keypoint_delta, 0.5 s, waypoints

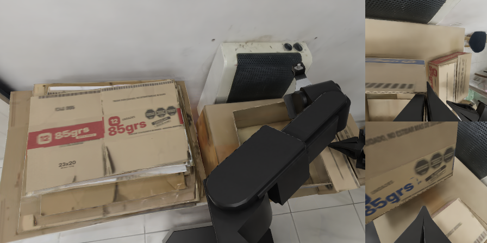R 537 569 183, -66 68 33, 44 -2 90, 0. L 410 507 282, 40 86 31, 89 -45 10, 2. Camera 733, 10 92 39, 99 -11 0

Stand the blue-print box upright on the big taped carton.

R467534506497496496496497496 L529509510473513498480506498
